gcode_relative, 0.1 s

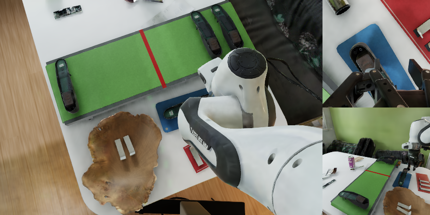R 487 8 103, -1 -6 -100, -98 20 0, 48. Camera 298 178 854, 24 0 -97, 5 -100 1

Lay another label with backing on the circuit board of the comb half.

G91 G1 X-8.4 Y-2.9 Z-0.4 A-0.9 B0.4 C-6.2 S43.9
